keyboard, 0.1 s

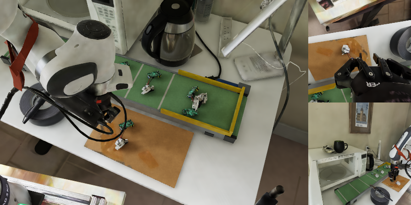R -165 737 403, -13 99 -6, -82 -7 56, 46. Camera 818, 0 85 53, 100 0 0

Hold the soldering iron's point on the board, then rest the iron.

> a13 r2 w7 q1 x1
